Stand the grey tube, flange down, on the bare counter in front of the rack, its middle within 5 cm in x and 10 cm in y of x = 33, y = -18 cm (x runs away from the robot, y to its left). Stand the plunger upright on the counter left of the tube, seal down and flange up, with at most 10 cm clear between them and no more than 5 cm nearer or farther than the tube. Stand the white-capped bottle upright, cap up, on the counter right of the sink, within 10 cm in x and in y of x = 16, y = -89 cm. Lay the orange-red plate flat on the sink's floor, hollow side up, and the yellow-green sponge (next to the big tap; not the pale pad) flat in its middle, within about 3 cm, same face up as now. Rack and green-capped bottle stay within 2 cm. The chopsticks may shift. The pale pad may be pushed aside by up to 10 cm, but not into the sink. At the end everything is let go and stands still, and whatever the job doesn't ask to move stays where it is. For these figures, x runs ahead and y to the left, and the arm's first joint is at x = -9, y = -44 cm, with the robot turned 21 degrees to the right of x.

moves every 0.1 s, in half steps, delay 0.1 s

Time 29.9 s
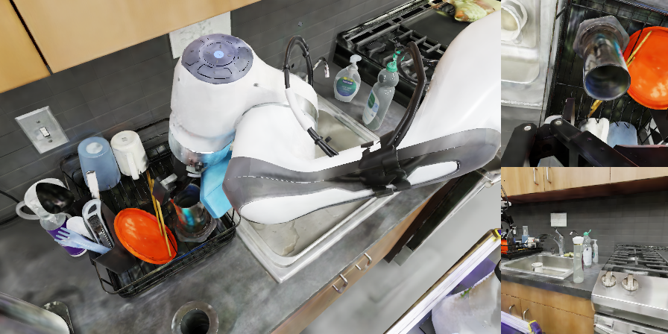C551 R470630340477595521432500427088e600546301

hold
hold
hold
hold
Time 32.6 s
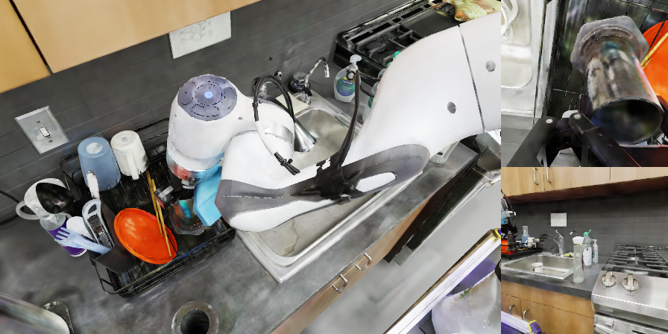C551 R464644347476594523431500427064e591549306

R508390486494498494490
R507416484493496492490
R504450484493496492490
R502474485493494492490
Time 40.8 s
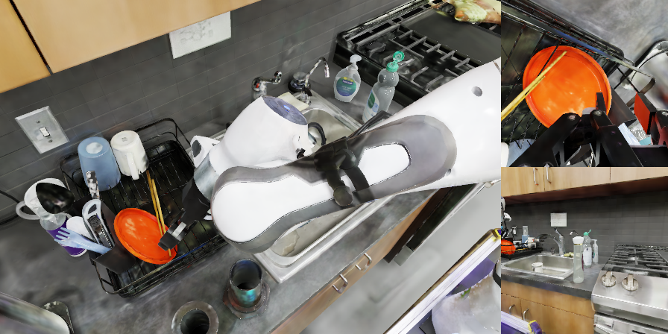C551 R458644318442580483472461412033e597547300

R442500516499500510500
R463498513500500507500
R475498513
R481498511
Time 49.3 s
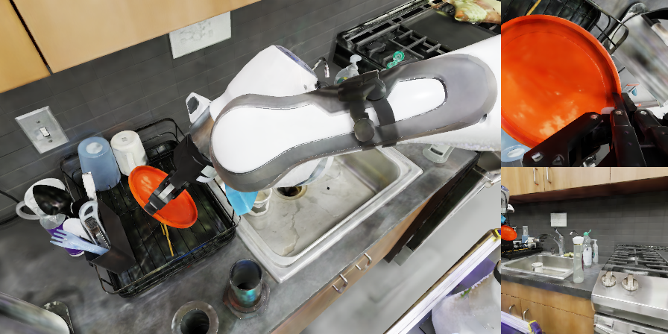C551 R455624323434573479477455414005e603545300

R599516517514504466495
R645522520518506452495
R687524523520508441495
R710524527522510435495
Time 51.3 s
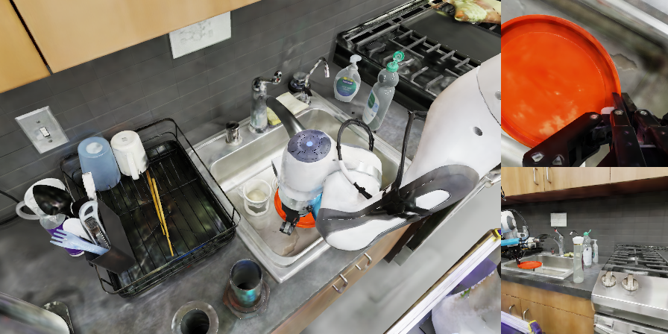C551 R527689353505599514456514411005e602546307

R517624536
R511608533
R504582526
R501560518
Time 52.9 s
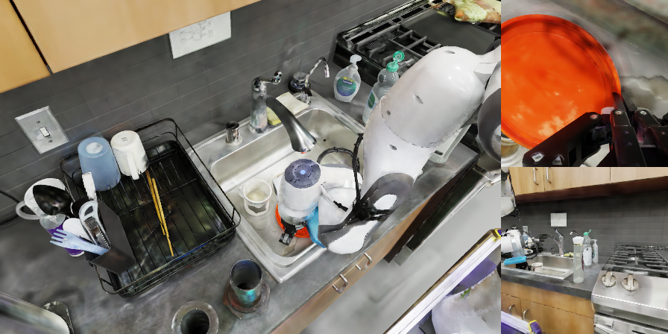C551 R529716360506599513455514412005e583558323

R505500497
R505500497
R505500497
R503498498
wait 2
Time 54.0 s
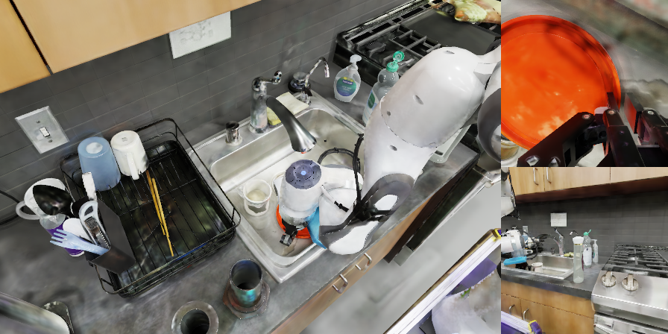C551 R530716359506599513455514412016e583558323

R499470491499498503500
R500446484499498505500
R506402471497496511500
R514366466498494515500
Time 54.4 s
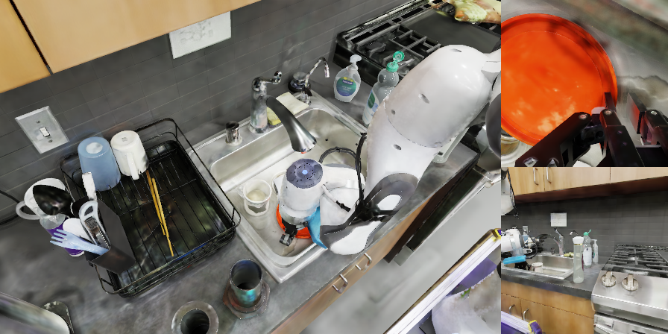C551 R529713358504599513455514412020e586556321

R541344482499486517500
R567336502500482519500
R600344530499474517500
R619352550497468518500
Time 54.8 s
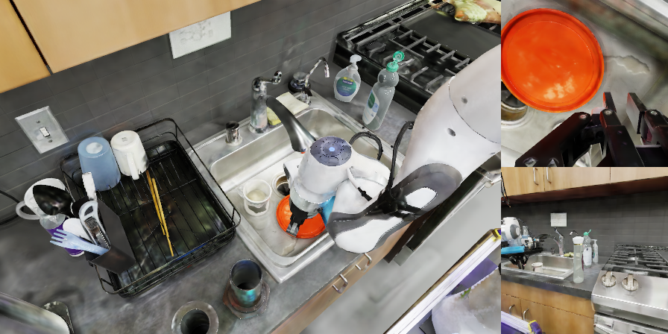C551 R530693357492599512458507410020e602547310

R619368566498468520494
R611380575496470521494
R586408584497480523494
R563432593496488524500
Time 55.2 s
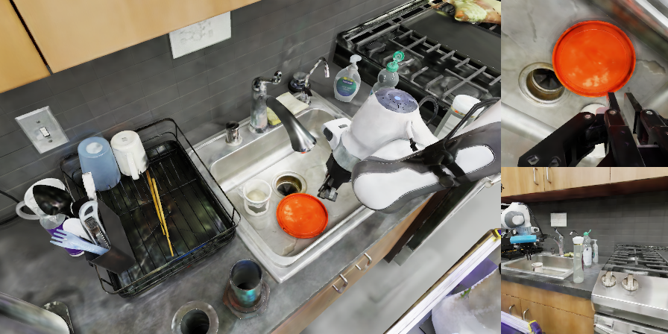C551 R547674369481598511469505405014e623542297

R535468612496502524500
R514494632496510521500
R493516654499522522494
R479534674502528520494
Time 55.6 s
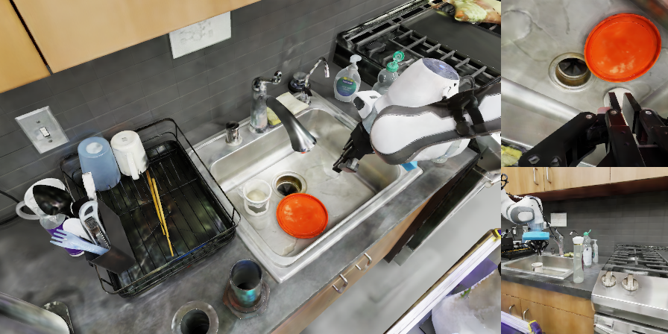C551 R555667384468594511465499406011e629543298

R470544682505534520494
R468548683510536520500
R463544674516540523500
R461536667520542525500
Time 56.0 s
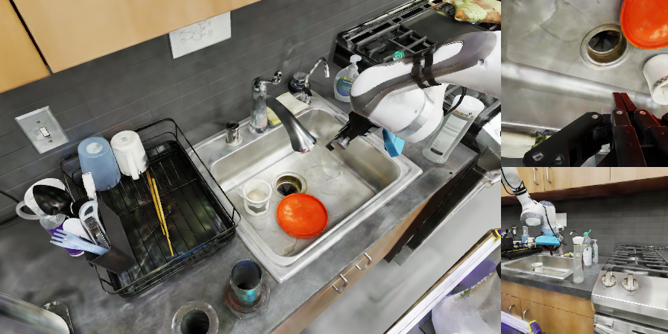C551 R553670405457588518448492415004e616544310

R458528651523544530500
R456522639527544533500
R460518623526540531490
R465514612525538529496
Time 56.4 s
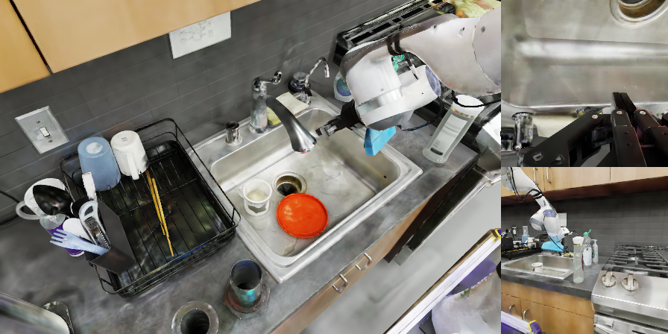C551 R548673422449577537431488429004e602549319

R471512595521528523497
R474508581518520517500
R482506563513512511500
R490504548510506505500
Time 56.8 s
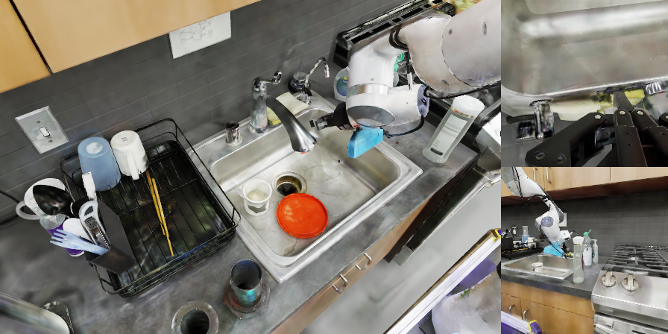C551 R545674432447568551422483440000e596552324

R492504537508502502500
R494504532507500500500
R494504529507498500500
R495504526507498500500
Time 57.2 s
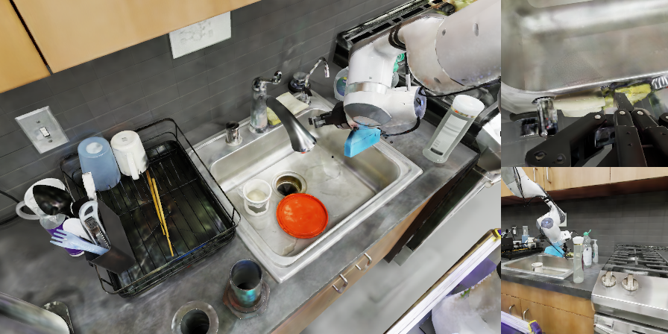C551 R544674434447566553421483441000e594553325

R496506524
R498506515
R497506507
R496502500
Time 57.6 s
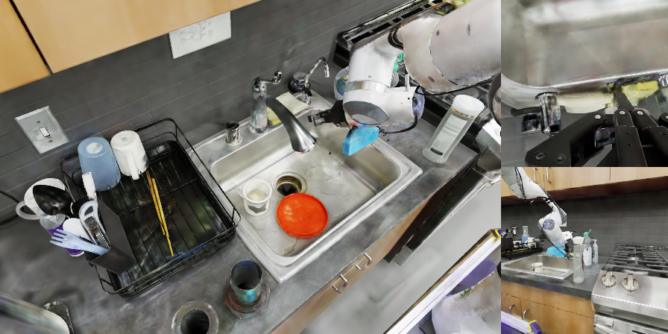C551 R544674437446565554421484441000e593554326

R496498498
R497496495
R500496496
R502496496
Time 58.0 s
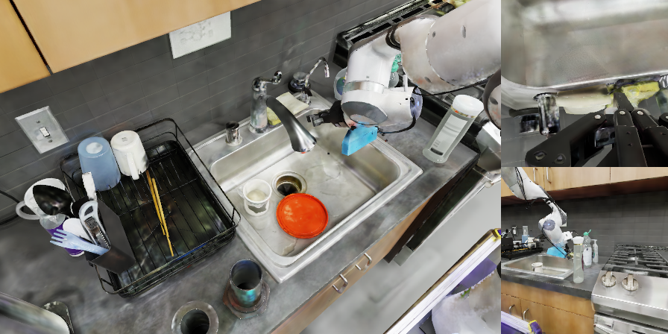C551 R544675438446565554421485440000e593555327

R502496496
R502496496
R502496496
R500496496
R500496496
R502504503499506505500
R502512511500514512500
R504522521500520519500
R503532528499522522500
R505540535500522523500
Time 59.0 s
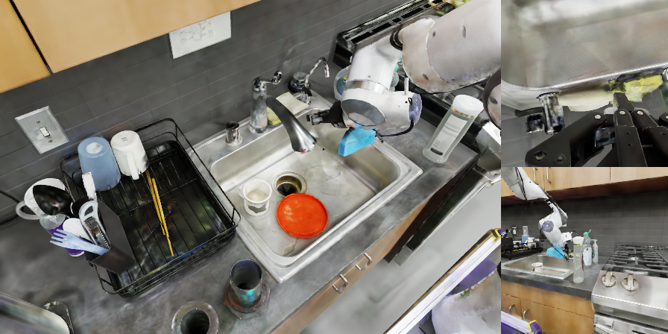C551 R543675439446561558418479446000e592555328

R505546539500522523500
R497540546500518516500
R487534552502512511500
R477524558502506503500
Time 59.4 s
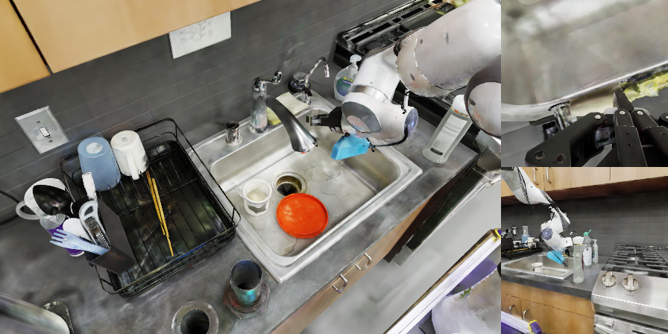C551 R544679442446556563416469455000e590558331

R467518562
R464516559
R465518558
R466520556
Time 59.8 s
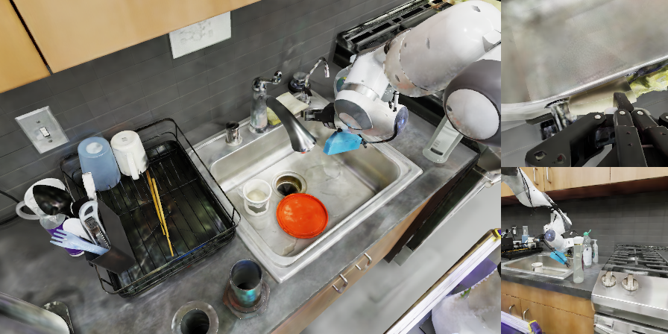C551 R540679449445553565416468456000e586562334

R467522553
R470524551495502496500
R471524548495502496500
R480524536494502494500
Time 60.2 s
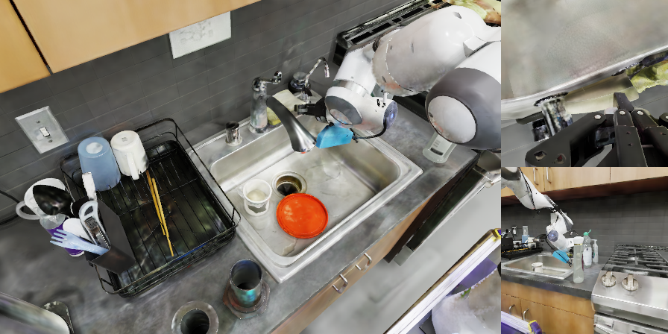C551 R535679455445552566416467456000e583566337

R487524524494500494500
R493524516494500494500
R497522511495500496500
R500520507495500496500
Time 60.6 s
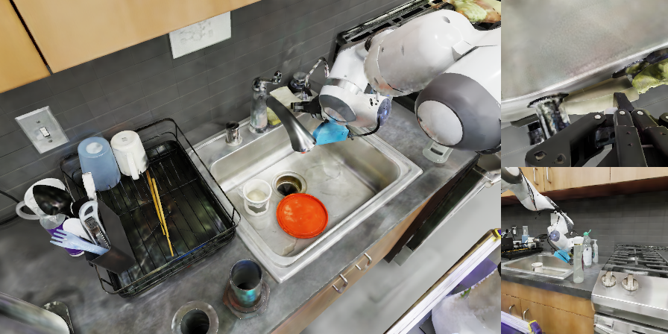C551 R533679458445552566416467456000e581568338

R500520507495500496500
R499516505
R498512504
R498506504
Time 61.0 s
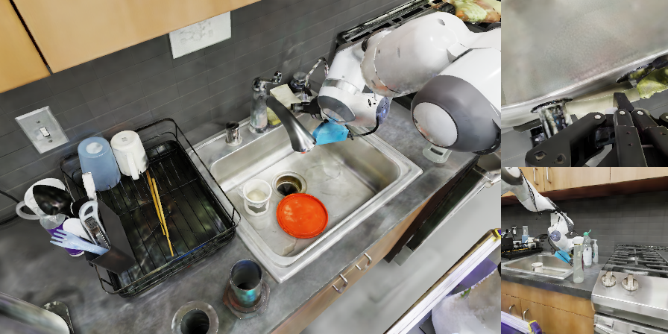C551 R533681459446554565416467457000e580569339

R498502501
hold
hold
hold
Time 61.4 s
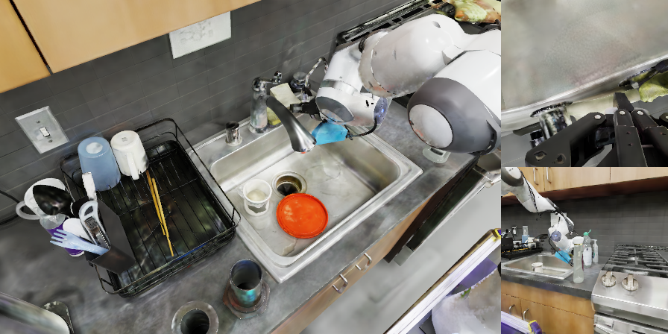C551 R533682460446554565416468457000e580570339

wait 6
R514496480
R528494462
R543490439
R551484422502498499500
R534474421506490494523
R514468426509484492523
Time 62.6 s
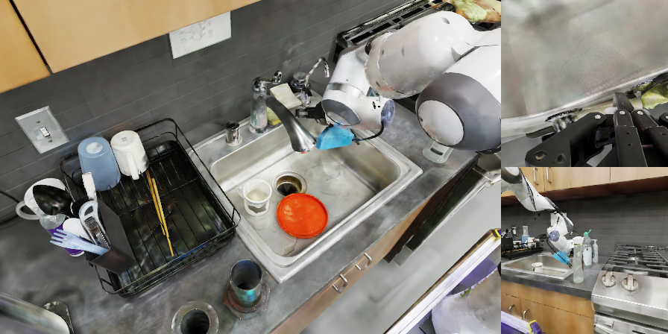C551 R538684454448557564415469458002e582567337

R488466435512478488540
R475470440512472486536
R470474446512470481540
R470478450511470479540
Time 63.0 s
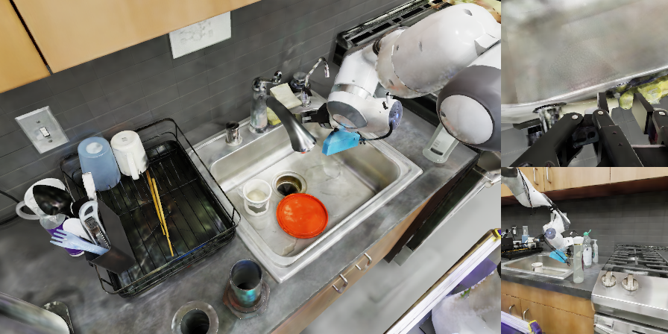C551 R537680446446558561417476449036e584562333

R476482456511474479540
R482484462509478483538
R491488470506486487529
R501492478505490492520
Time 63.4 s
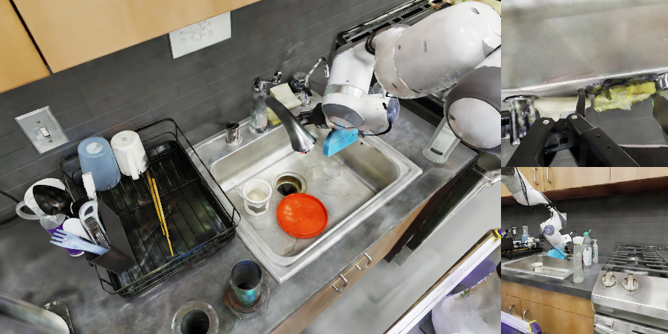C551 R532679442444561557422485440068e584561330

R506494482504494495510
R508494486
R508494486
R506494487
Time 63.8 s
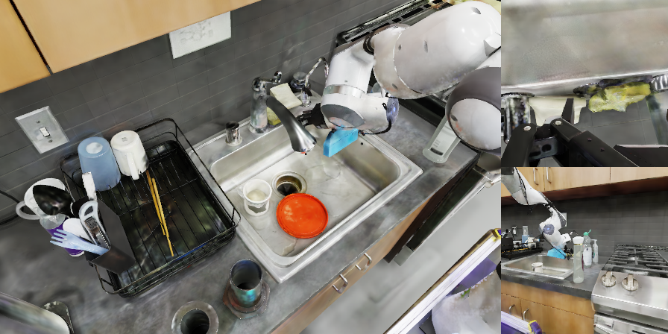C551 R531678441444562556423487437088e584560330

R504494488
R501494490
R499496494
hold
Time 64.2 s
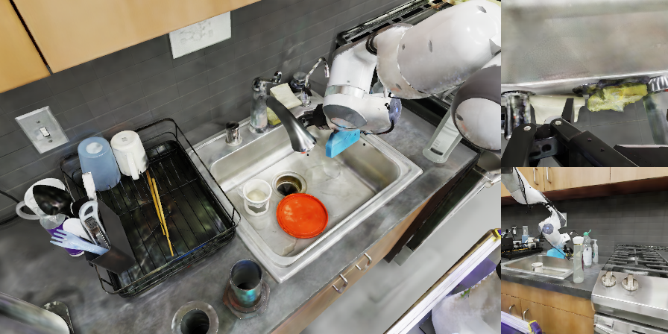C551 R532678439444562556424489436088e585559329

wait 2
R499502503
R498502504
R498502504
R498502504
R498502504
R498502504
hold
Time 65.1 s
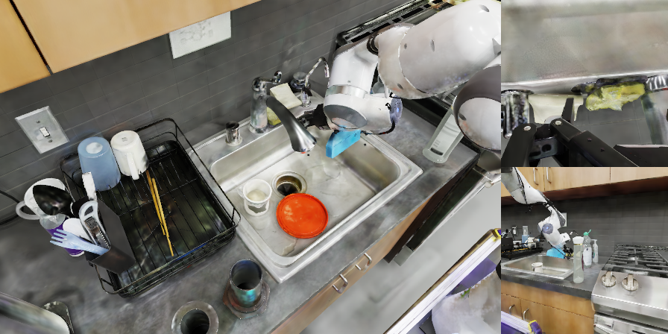C551 R532677439444562555424489436088e586559328

hold
R499502503
R501502502
R490512511504494500500
R480520517509488499500
R471528522513482499500
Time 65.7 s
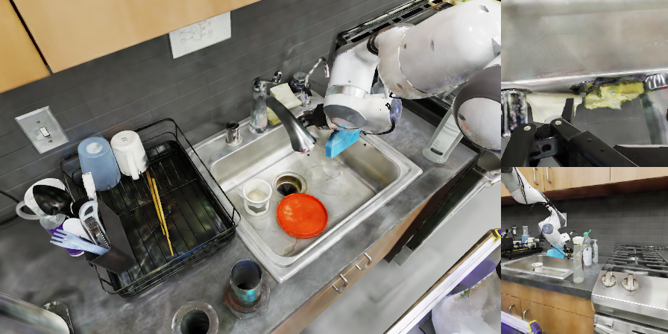C551 R531677439443560555425489435088e585559329

R467534530515480498500
R462536534517480497500
R460536538517480497500
R466530540514484496500
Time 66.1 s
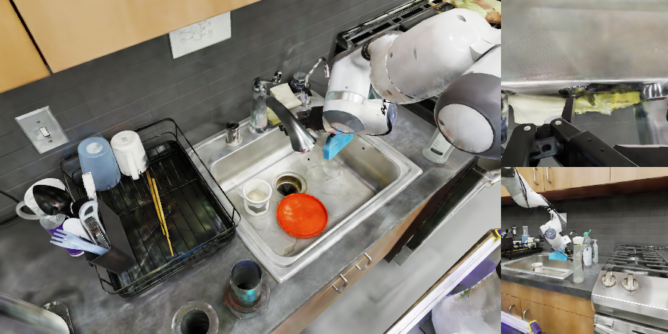C551 R527681441437556553432494427088e582563331

R470524539510490497500
R474516542505494497500
R474512542
R480508533
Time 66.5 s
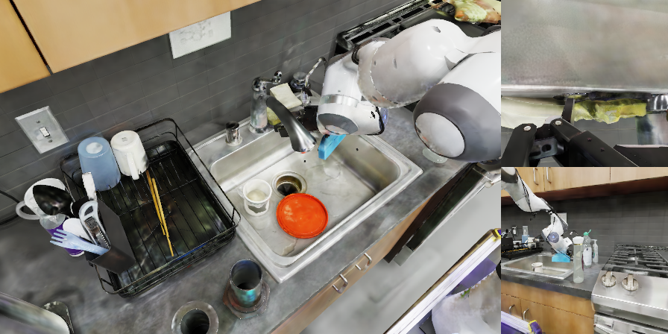C551 R523684445435555552437498423088e578567334

R488508523
R493508516
R496506512
R496504509
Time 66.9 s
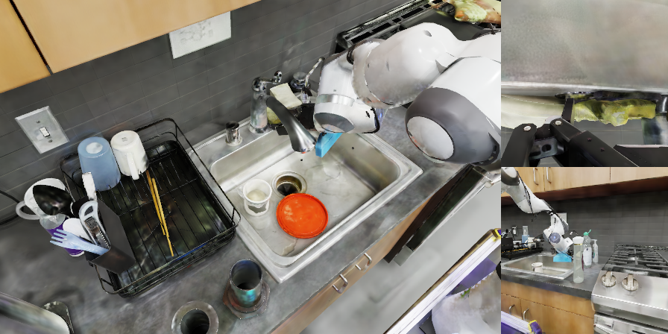C551 R521685447435554553437500422088e576569335

R495504508
R496504505
R497506502
R498504501
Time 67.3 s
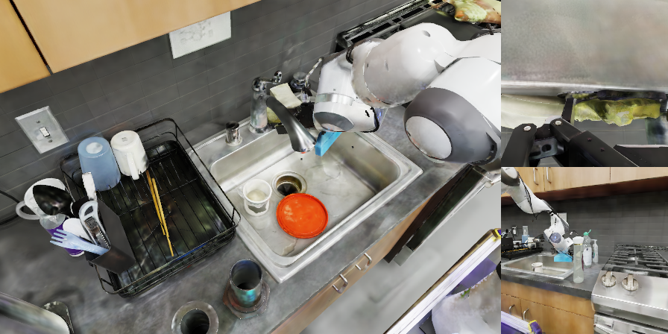C551 R521685448434554553437499422088e576570335

hold
hold
hold
hold
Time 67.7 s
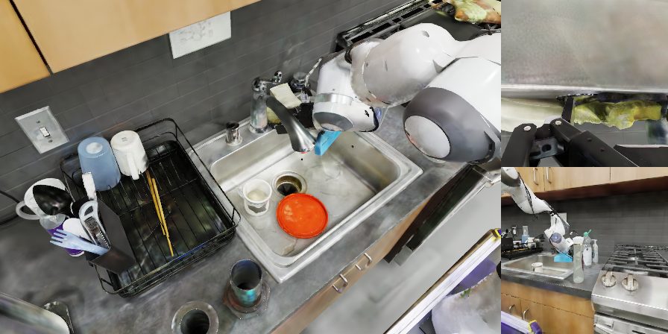C551 R520685449434555552437498422088e576570336

hold
R507500503502504499500
R509498506503508501500
R513498511501512502500
R514496512502516503500
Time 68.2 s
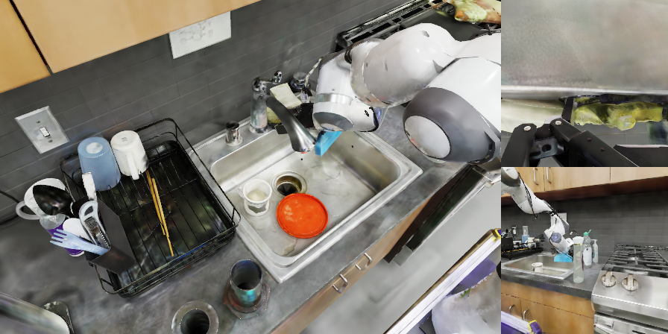C551 R521686449435555552436498423088e576570336

R517496513503516505500
R520496514505516504500
R522496513505516501500
R526496512505516501500
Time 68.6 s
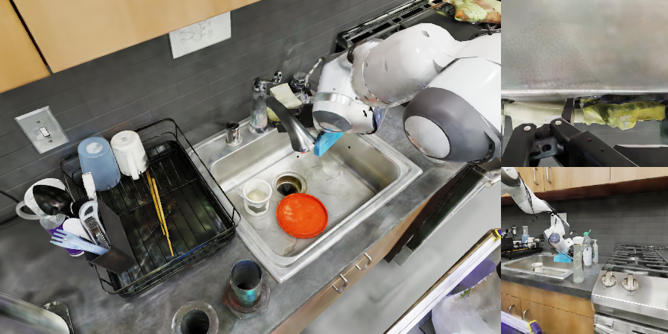C551 R523685450438554556431496428088e576570336

R526496512505516501500
R526496512505516501500
R521496508507512500500
R515498502506508499500
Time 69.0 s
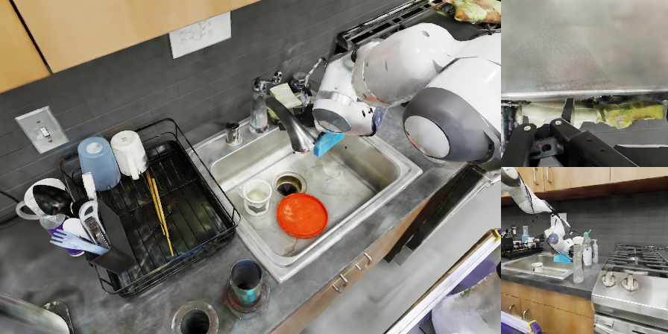C551 R526685452441553561426495433088e576570336

R510498501506504499500
R508498498505502497500
R508496498505502497500
R508496498505502497500
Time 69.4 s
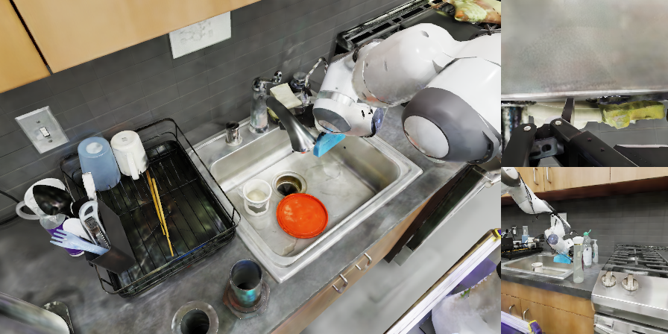C551 R526685453442553562425495434088e576571336

R507498496
R504500495
R502500496
hold
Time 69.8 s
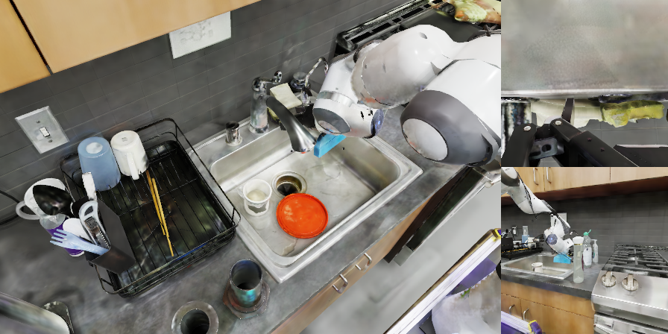C551 R527685452443552563424497435088e576570335

hold
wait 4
R495496496502500503500
R491494494503500505500
R488492491506500506500
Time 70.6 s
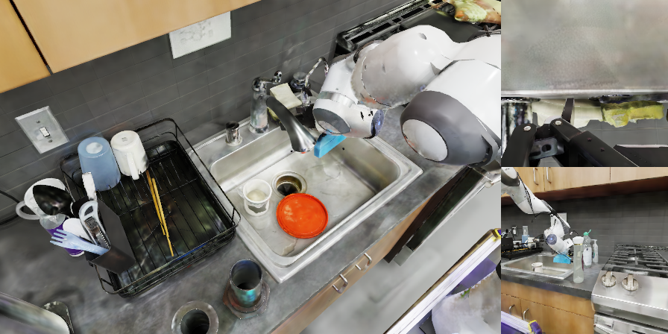C551 R527685452443552564424497435088e575570335

R486492488507498508500
R480490498507498508500
R478492511504498507500
R477492521503498505500
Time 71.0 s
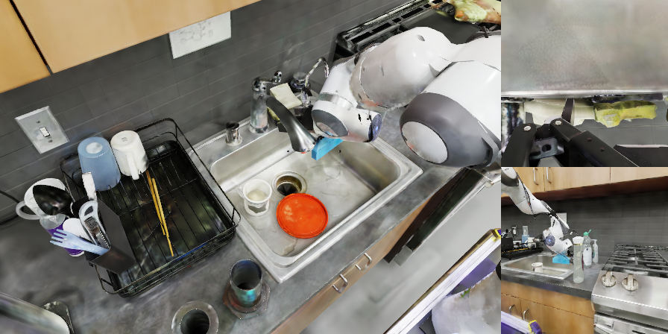C551 R526685451443550565424497435088e575570334

R474494530
R477496528
R482502525
R488506519
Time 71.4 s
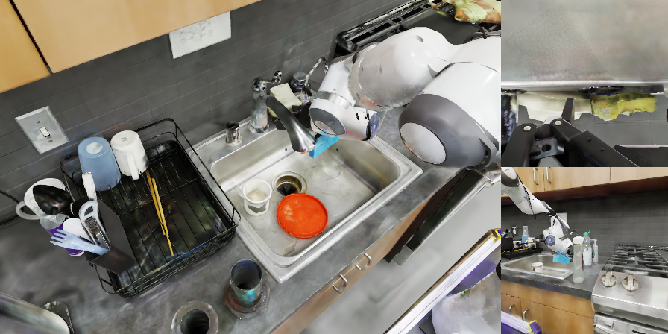C551 R523683453442548566424498435088e574571335

R491506517
R492506514499500503460
R492504514498500504460
R491504512498500504460
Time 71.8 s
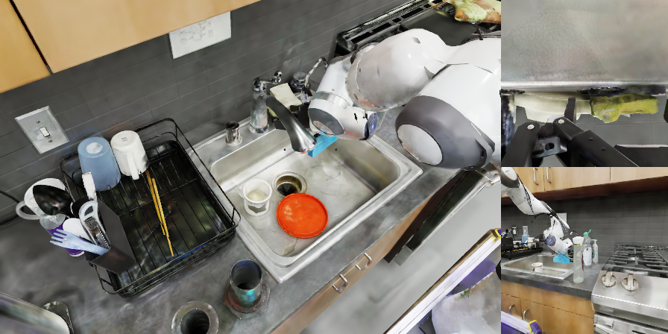C551 R523683453442548566425498434085e574572335

R494504509498500501460e488512500
R493504504498498501460e490508499
R496504500500498500460
R495504496499498498460
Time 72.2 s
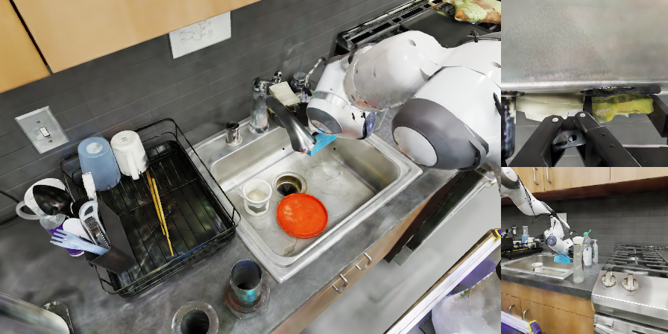C551 R522684455442547566424497435057e573573335

R495504496499498498460
R500492481500494500490
R504480465500492500490
R519468442500486500490
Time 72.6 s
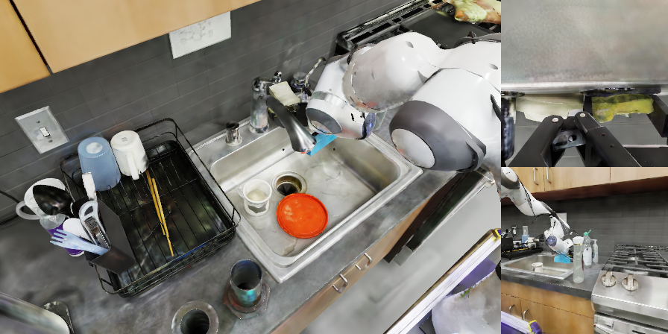C551 R522684455442548566424497435057e573573335

R533456419498482501490
R551450399497478502490
R562444390498478504490
R560450394499480505490
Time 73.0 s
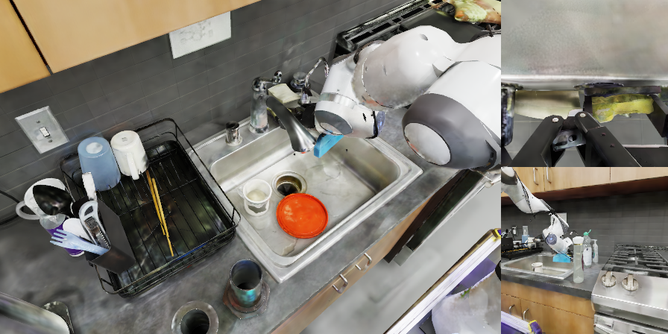C551 R524682450439549562429499430057e575569333

R550456402499482505490
R532466422500486504490
R517474443502490503490
R506478459504492502490
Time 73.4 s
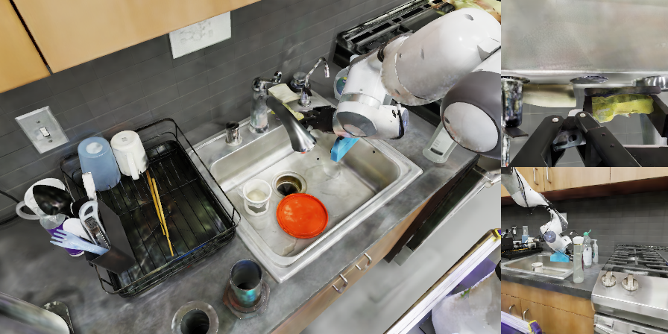C551 R533678440434550557433496426057e584560329

R502482468504492502490
R500484472504492502490
R501486474504494502490
R501486478
